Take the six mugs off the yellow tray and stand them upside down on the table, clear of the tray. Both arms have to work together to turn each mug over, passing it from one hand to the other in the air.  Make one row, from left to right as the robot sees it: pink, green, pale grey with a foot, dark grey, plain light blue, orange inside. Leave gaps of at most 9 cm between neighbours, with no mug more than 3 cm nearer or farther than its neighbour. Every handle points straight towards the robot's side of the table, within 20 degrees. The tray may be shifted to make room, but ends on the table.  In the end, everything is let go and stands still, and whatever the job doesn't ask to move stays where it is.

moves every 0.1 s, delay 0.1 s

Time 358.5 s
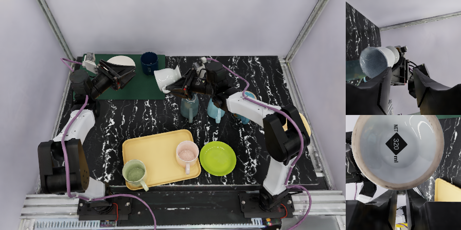C559 R491685394412528539530595499013 L460665402562500578514401490034

R496531493504506461490 L469507498488494486500
R500536494504507459490 L481506498491497490500
R502544495503507458490 L490504497493499493500
R505554494501507456490 L497505497495501496500
R507558493500507455490 L499506497495501497500
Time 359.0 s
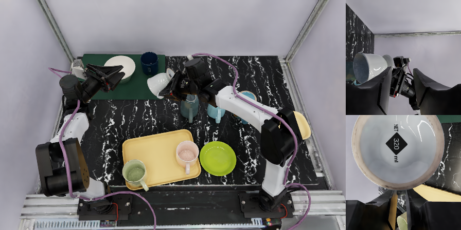C559 R486692391433557547567574506013 L450665402555500583502400498034

R511556492500507455490 L499507497496501498500
R514550492502507455490 L498508497496501498500
R517546491503507456490 L498507498496501498500
R520544491504507458490 L498506499497500499500
R523545492504507462490 L499504500
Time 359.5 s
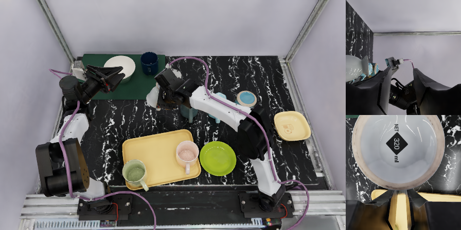C559 R483709389467579551594534507013 L450666401556500583500400500034

R525546493504507466490 L500503500
R525540496503507474490 L500503500
R523533499503507481490 L500503500
R519519501503506488490 L500502500
R516508502504505491490
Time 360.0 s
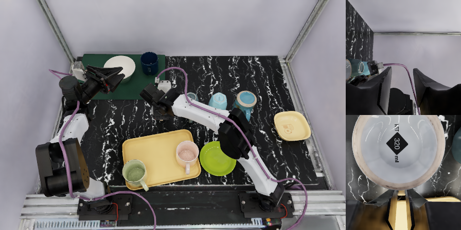C559 R486724386492584554600506506013 L450667401556501583499400502034

R514504500503505493490
R513505499502504494490
R512505499502504494490
R512505498502504494490
R511505498501504494490
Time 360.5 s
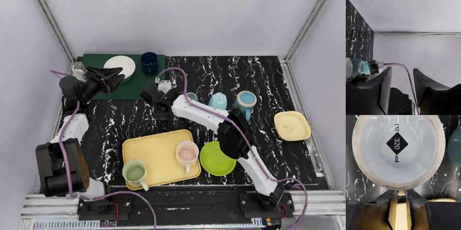C559 R487724387495583556600504505013 L450667401556502583499400502034

R510506497500503495490
R508506496499502497490
R506506497499502498490
R504504497
hold
